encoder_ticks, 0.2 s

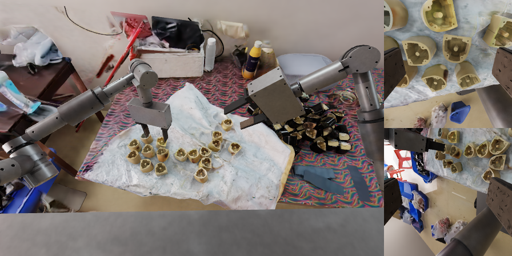R joints 117 -83 -83 -110 75 98 51, 429 -143 336, 5 73 -68, -8 -68 -73, 78. L joints 39 101 -59 -72 -45 103 -38, 506 134 129, -16 -5 -99, -35 -93 11, 78. Torso joints 243. Base. Camera 87 -3 758, 59 -1 -81, -2 -100 0
3381,1100,1107,802,2899,3162,2627,78,2489,3202,1374,1225,1538,3225,1614,78,243,0,0,2048

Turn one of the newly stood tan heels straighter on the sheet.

3381,1100,1107,802,2899,3162,2627,78,2478,3211,1371,1265,1522,3220,1632,78,243,0,0,2048
